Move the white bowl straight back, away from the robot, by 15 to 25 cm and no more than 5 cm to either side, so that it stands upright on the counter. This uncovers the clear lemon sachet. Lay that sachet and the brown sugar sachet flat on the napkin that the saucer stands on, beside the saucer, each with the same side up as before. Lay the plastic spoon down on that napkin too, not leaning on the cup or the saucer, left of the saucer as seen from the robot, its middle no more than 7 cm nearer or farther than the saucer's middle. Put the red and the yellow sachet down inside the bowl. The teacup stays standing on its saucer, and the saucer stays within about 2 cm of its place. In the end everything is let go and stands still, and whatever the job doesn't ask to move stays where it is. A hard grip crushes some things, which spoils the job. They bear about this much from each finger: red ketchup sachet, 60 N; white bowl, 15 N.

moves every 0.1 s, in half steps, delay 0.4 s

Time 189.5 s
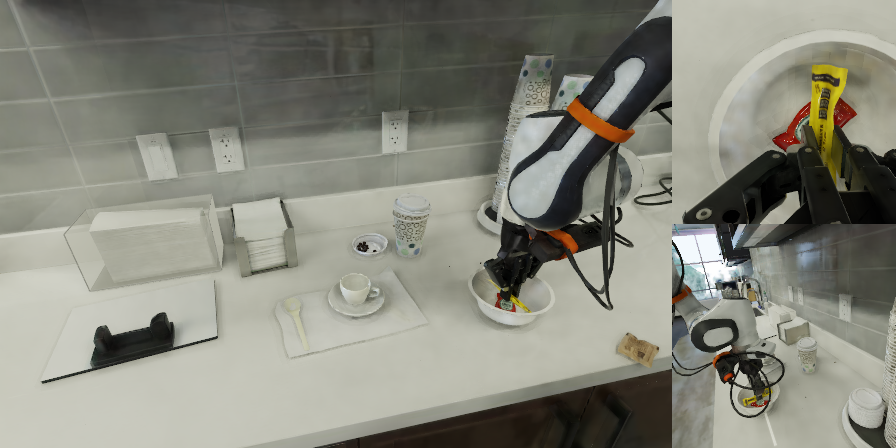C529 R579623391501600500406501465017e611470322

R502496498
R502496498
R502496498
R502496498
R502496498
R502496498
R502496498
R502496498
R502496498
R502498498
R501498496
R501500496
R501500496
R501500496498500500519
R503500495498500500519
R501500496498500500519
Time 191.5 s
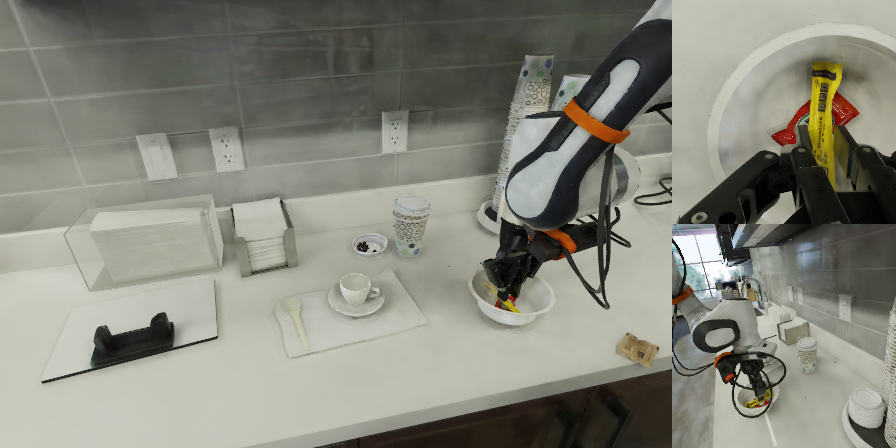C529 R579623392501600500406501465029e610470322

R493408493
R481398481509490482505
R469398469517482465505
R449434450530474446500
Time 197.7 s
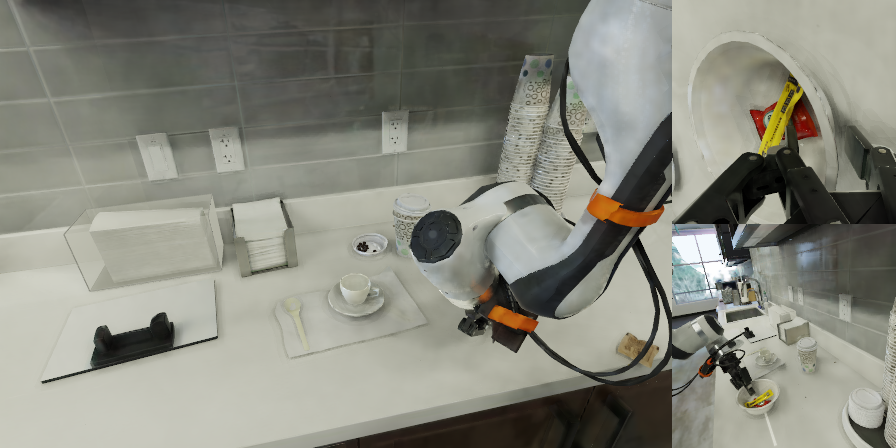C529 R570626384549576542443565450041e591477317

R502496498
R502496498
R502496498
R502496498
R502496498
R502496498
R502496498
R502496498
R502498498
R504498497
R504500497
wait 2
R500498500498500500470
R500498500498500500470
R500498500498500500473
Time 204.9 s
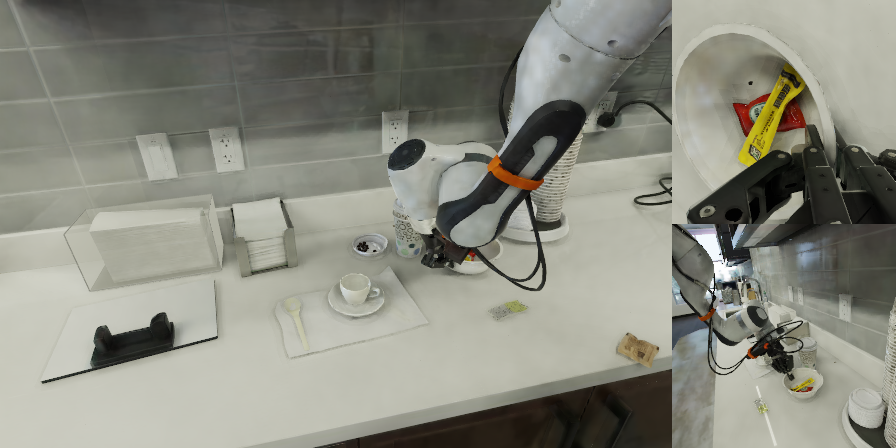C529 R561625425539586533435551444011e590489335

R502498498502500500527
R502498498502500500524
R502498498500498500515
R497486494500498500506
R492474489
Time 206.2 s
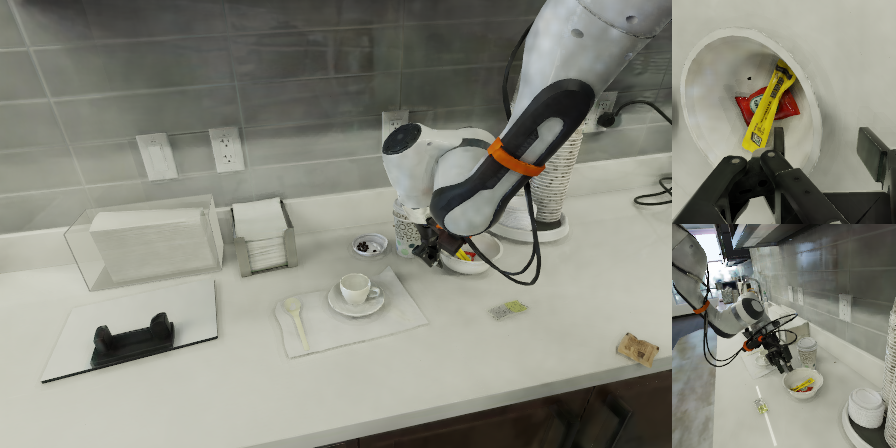C529 R559616419539588528426548452065e595483331

R656500363498592535500
R652498362502594536500
R648496362508594537500
R644494363512594537500
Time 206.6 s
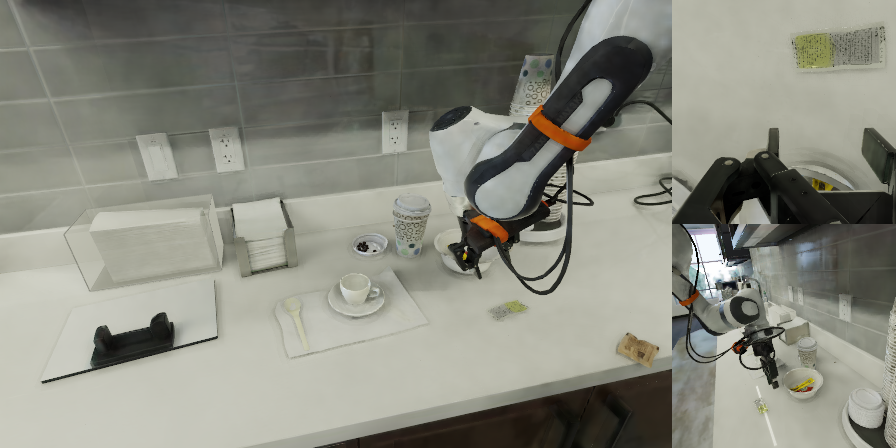C529 R579617404536593507409537483065e604475327

R631492371513588532500
R618492379515582530500
R593490400516568526500
R574490417516558522500
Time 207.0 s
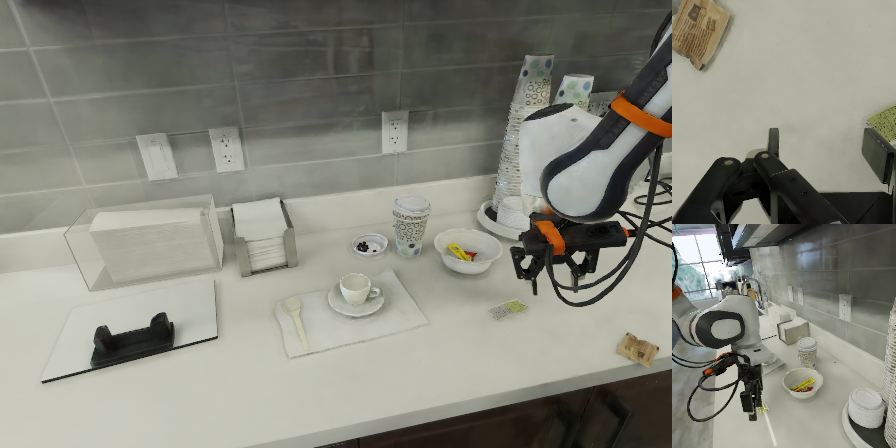C529 R606620385519598494408520534065e619467318

R549488439511542516500
R532488458508530513500
R515486477507518507500
R506488489505512505500
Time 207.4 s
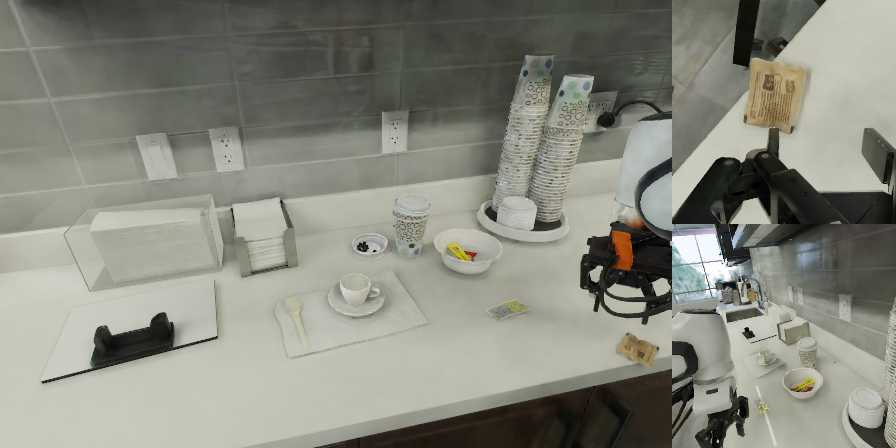C529 R622621372507600495423508563065e630463310

R503490493503506504500
R502490498
R504492497
R504492497
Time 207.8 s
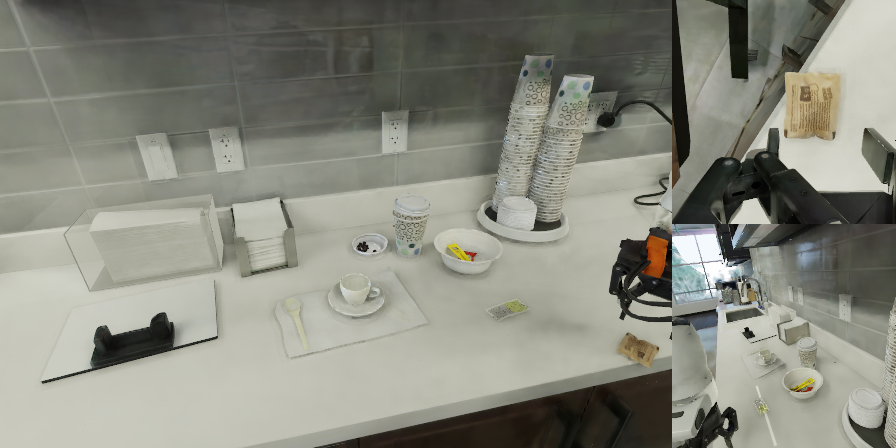C529 R627621365501600498433502574065e635461304

R504492497
R502494498
R502496498
hold
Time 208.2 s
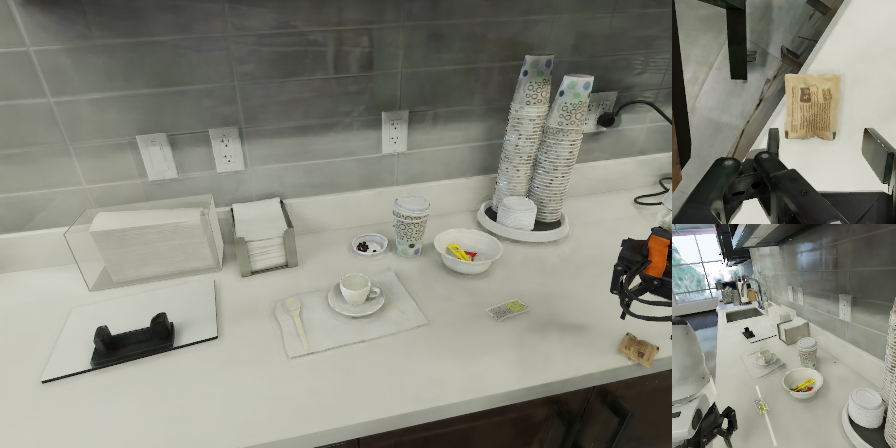C529 R627621365501600499433502574065e636461303

hold
hold
hold
hold
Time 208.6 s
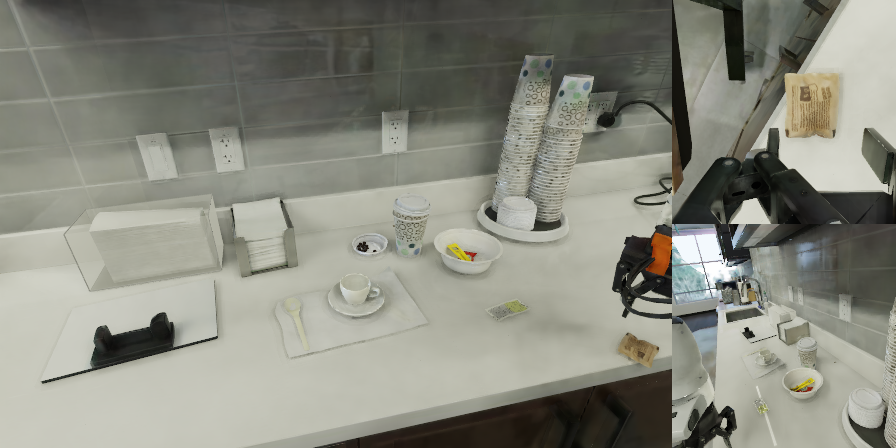C529 R628620365500600499434500575065e637461302

R502516502
R505532503
R505550503
R503566506
R503566506501494496500
R503560506501494494500
R501550508499494494500
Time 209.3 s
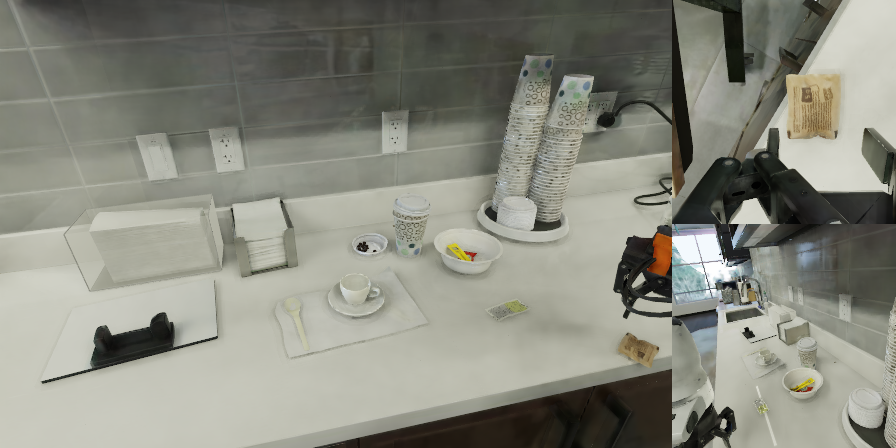C529 R628620365499600499435500576065e636461303

R502542514499494496500
R503534516501496496500
R503528516
R500526514
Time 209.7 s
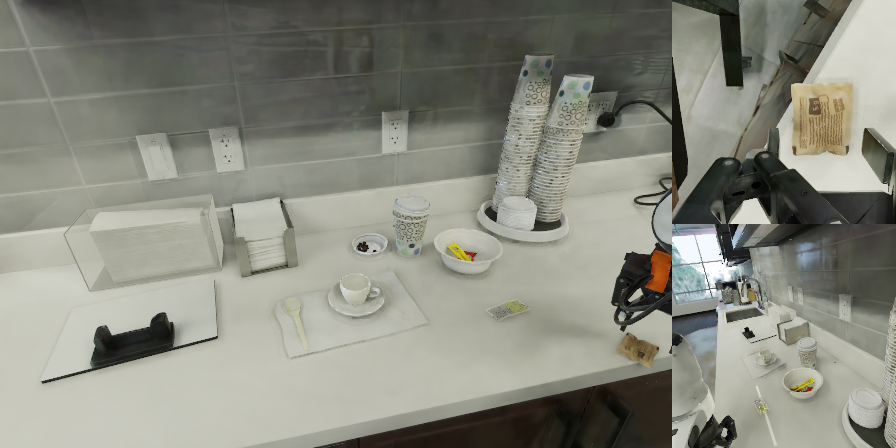C529 R628627363498600499435499576065e630463312

R498524512
R498520512
R498518512
R496516513
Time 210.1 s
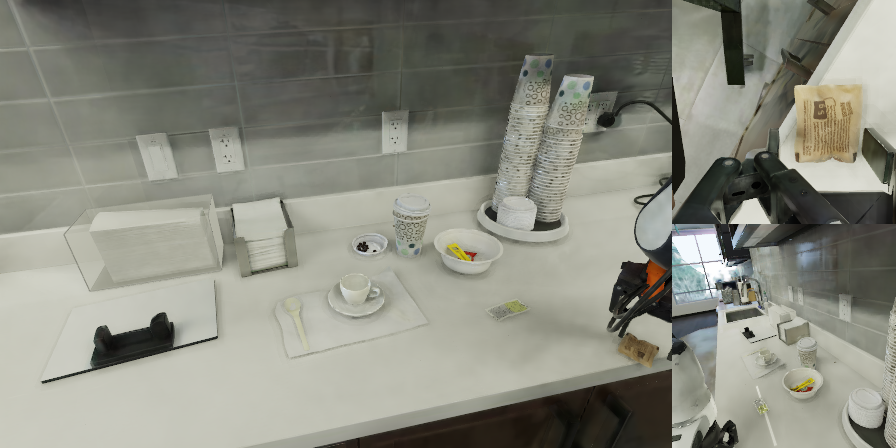C529 R628631364499600499435500576065e627465318

R496514511
R496512511
R496512511
R497512509
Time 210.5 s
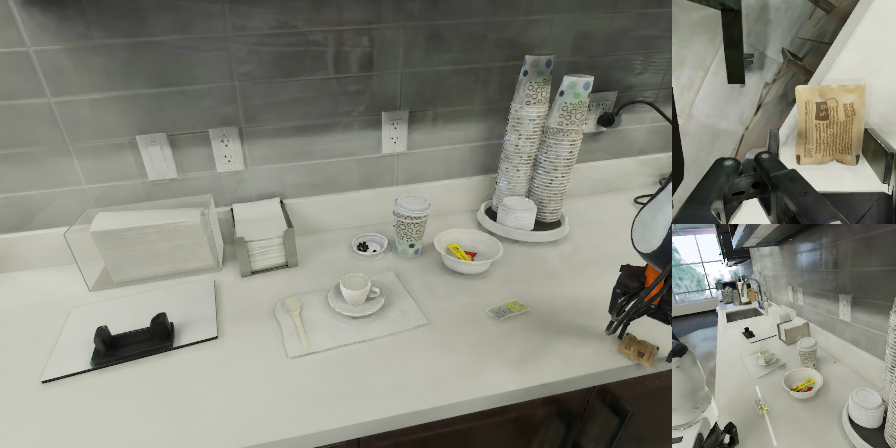C529 R629632364500600499435500576065e627466320

R499510506
R501506504
R500504502
R500504500
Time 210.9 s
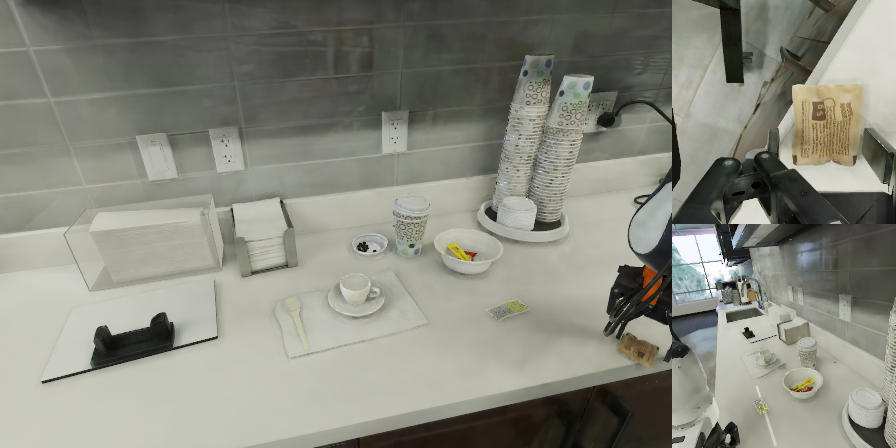C529 R628633365500600500434500575065e627467321

R502504498
R502504498e497502505
R502504498498500500495
R502504498498500500495
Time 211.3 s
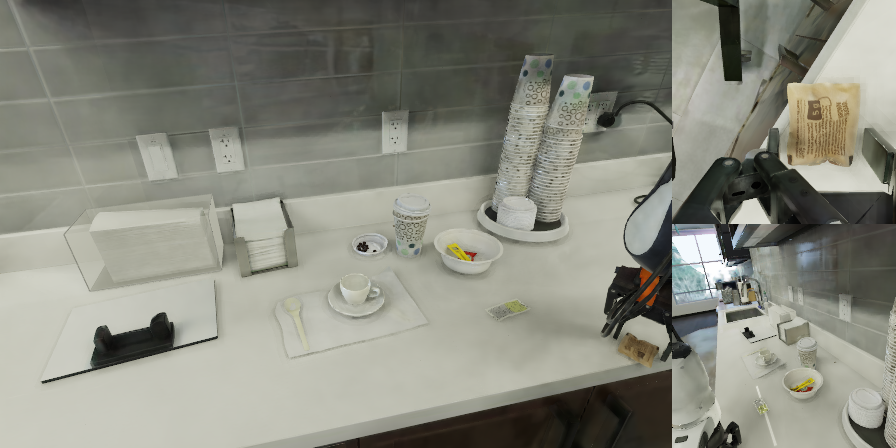C529 R628633365500600500434500575065e626467322

R502504498498500500492
R500500500500500500500
hold
R501486496
R499486494
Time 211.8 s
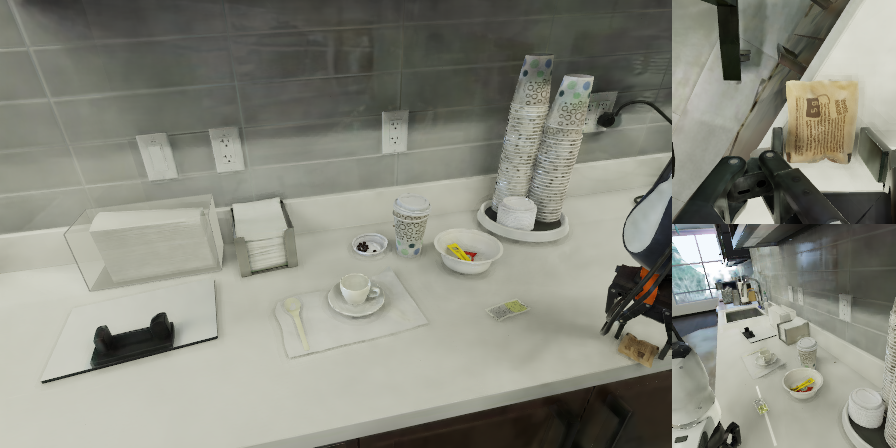C529 R628633366500600501434500575059e626467321

R495488495e500490478
R493488493
R493488493498500502460
R495488493498500502460
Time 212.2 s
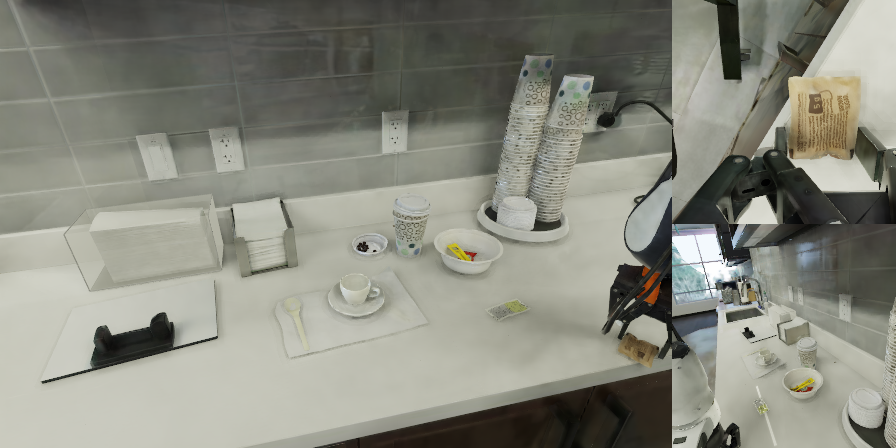C529 R629632366500600501434500575055e626467321

R490474489496498503460
R484460486494498503460
R452428494496504503460
R423402498499510504460
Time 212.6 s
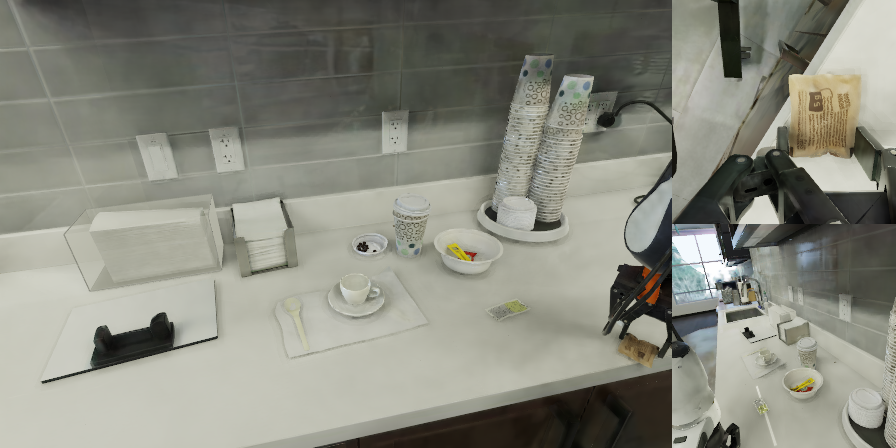C529 R629632366501600501434500575051e626466320

R370416509499516506490e549470401
R331434522501522506490
R307462534499524504490
R300486539496524501490
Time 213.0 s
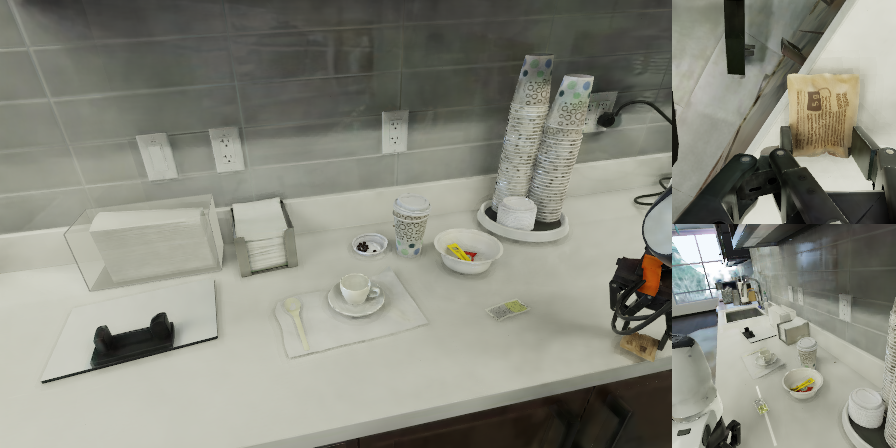C529 R628628367502600499432502573048e627465316

R300502543495524497490
R305512548495526495490
R308518552495526495490
R306520552493526495490
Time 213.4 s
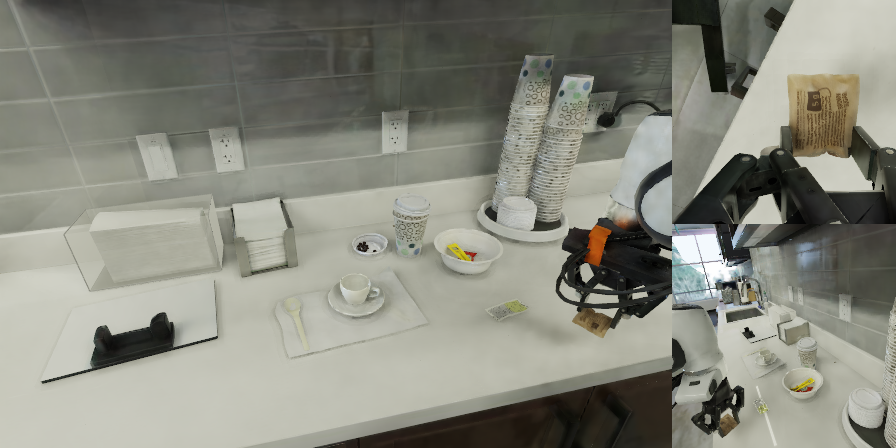C529 R601617372498600501439498579048e627462307

R304520554493526497490
R300520553493526497490
R309520549495526497490
R317522546495524497490
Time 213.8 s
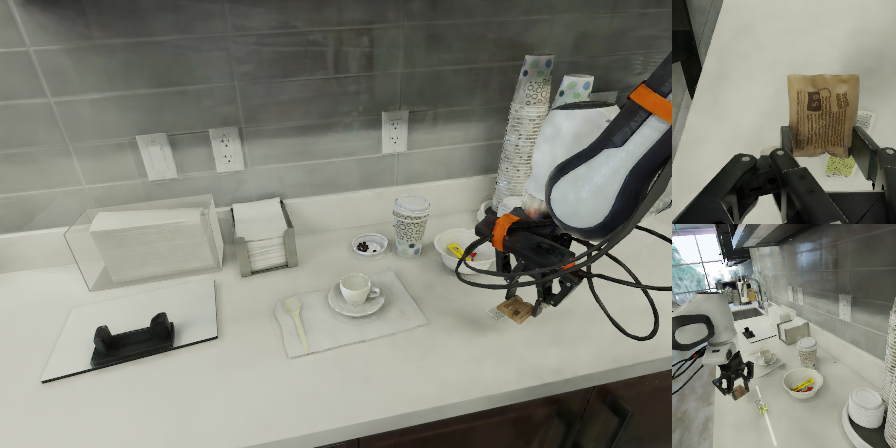C529 R575616378498600502446498584048e616465311

R354538536493520497490
R385554527493518497490
R430566516493514497490
R461570506493510497490
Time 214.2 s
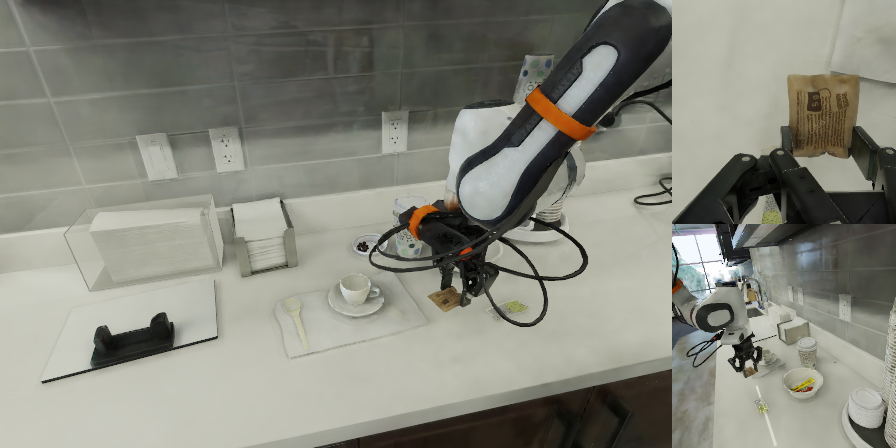C529 R548616385498600502455498589048e601471317

R479564497493508497490
R485552492496506499490
R483534493496506501490
R483522493496506503490
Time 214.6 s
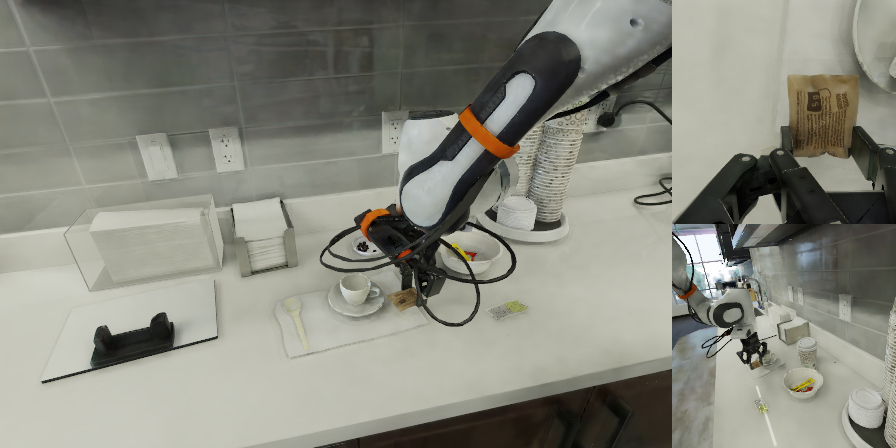C529 R532621390499600502460498591048e591479321

R481514493499506504490
R483510493499506504490
R485510492499506504490
R485510492499506504490
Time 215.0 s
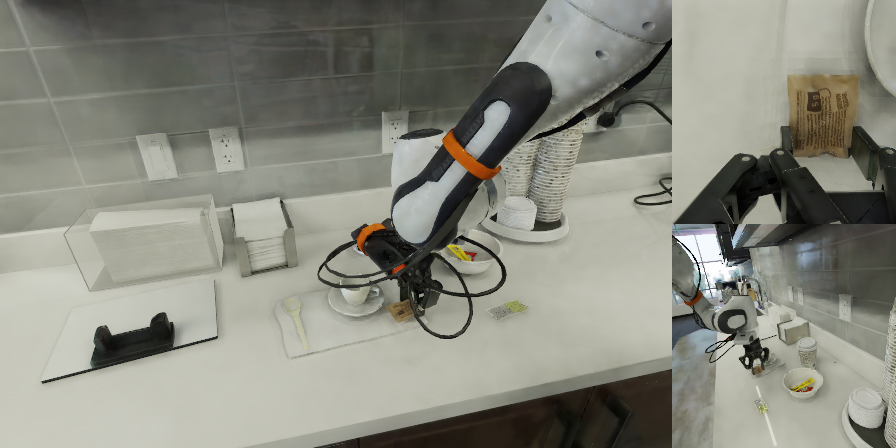C529 R532627390501600500460501592048e587483324

R487510494
R493508497
R498506500
hold
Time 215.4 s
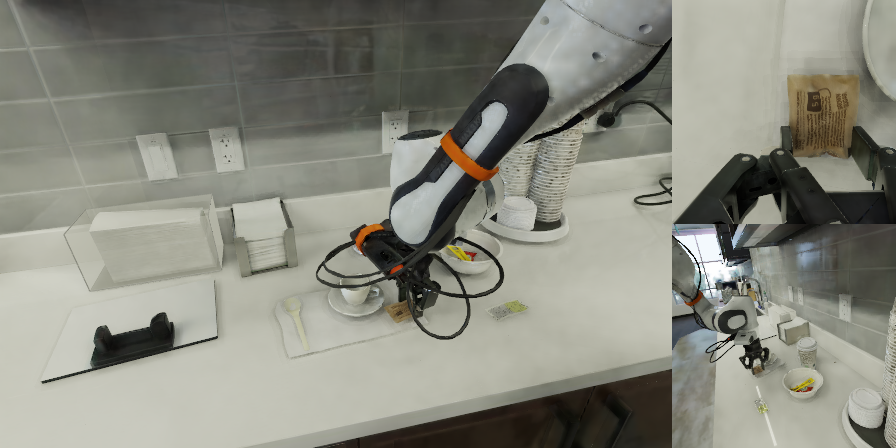C529 R531628390501600500461500592048e586484324

hold
hold
hold
hold
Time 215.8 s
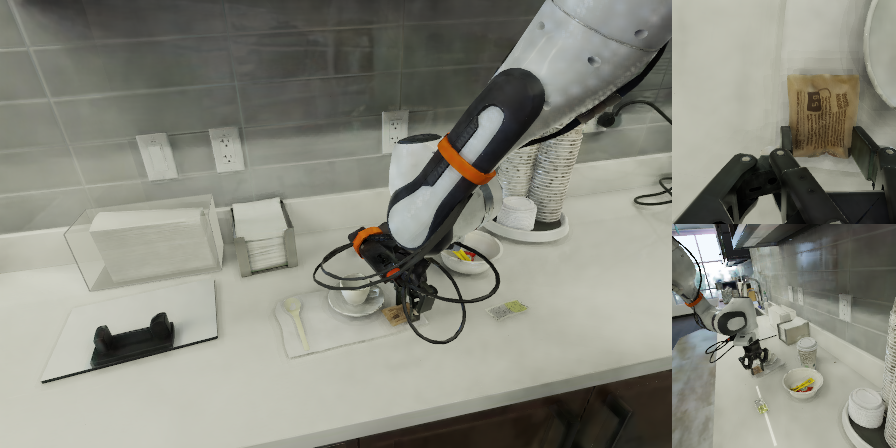C529 R530629389500600500463500593048e586484324

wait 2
R500502498
R500506498
R500506498500500498514
R502506500500500498511
R500504500500500500511
R500504500500500500505
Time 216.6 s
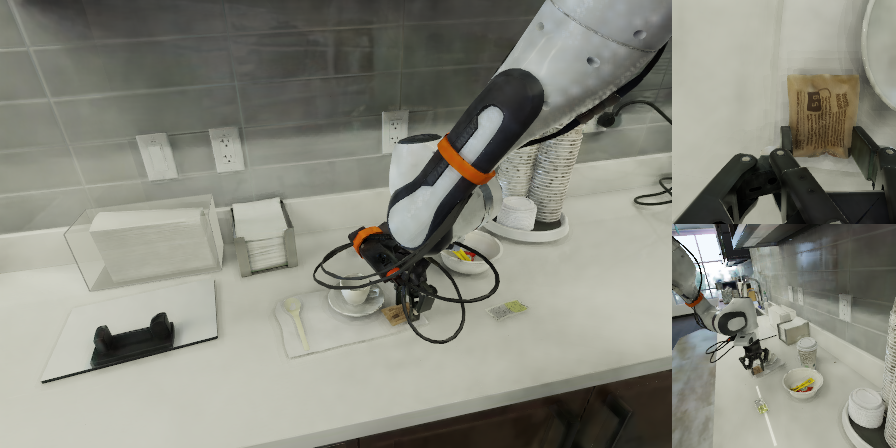C529 R530629390499600500463500593048e586485325

hold
hold
hold
hold
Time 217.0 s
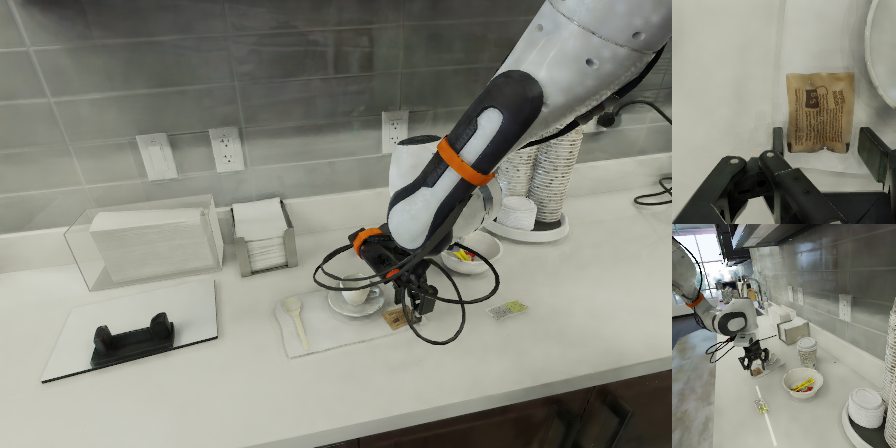C529 R530630389500600499463500593059e586485325

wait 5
R500486500
R500474500
R522446498
R546420495
R602418489
R653428479
R691442469495496495500
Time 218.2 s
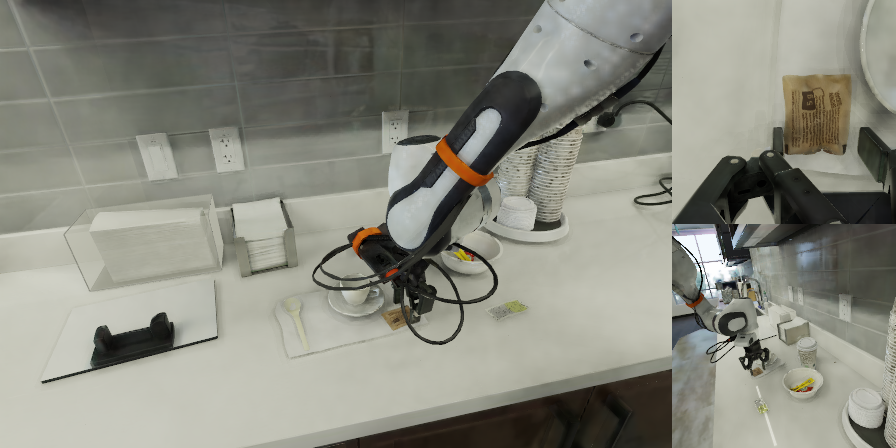C529 R529629390499600500463500593059e587484324

R705452464495494495500
R690458463497492496500
R670462462500492500500
R638466463500492500500
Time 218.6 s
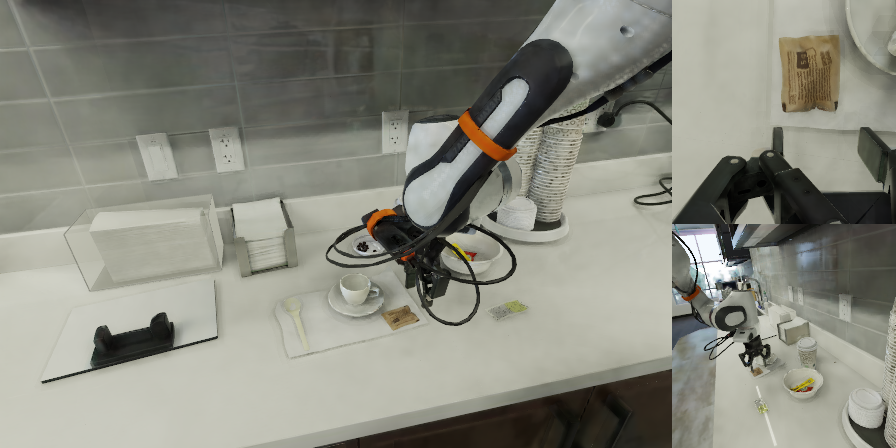C529 R539622392498600501465499594059e593479322

R614470465500492502500
R582474470502492502500
R561478474502492500500
R539482477502492500500
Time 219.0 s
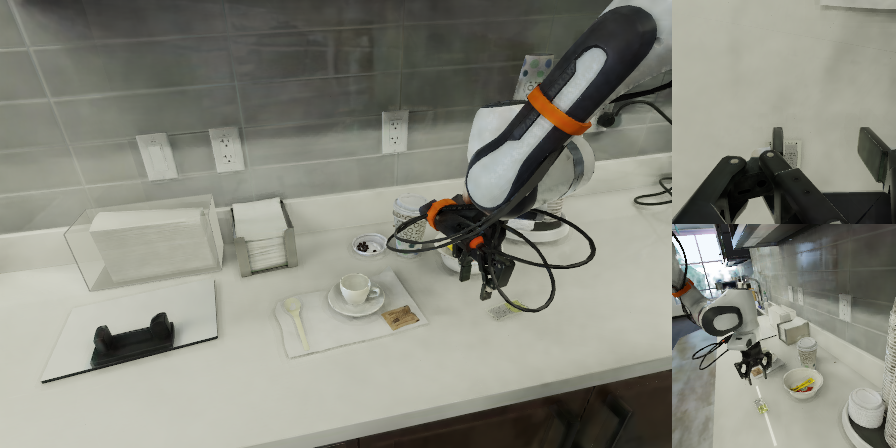C529 R567617391500600499466501594059e606470319

R525484482500492500500
R520486485500494500500
R518488487500494500500
R518490487500494500500
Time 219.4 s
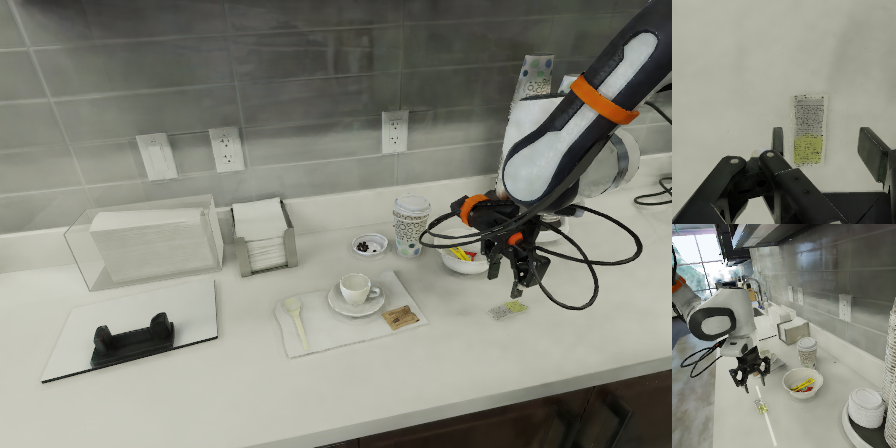C529 R576616389500600499465501594059e612467316

R518490487500494500500
R516490489502494500500
R513490492
R505492495
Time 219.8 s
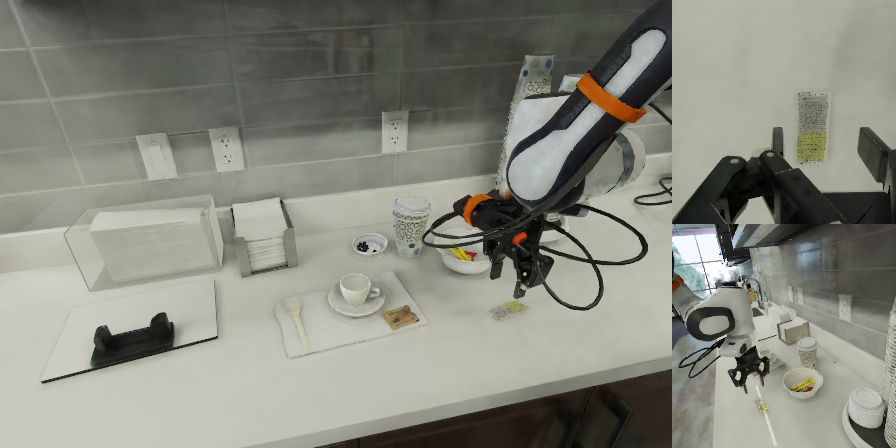C529 R576615388500600499465501594059e613467316

R500496498
hold
R496504503
R498506502
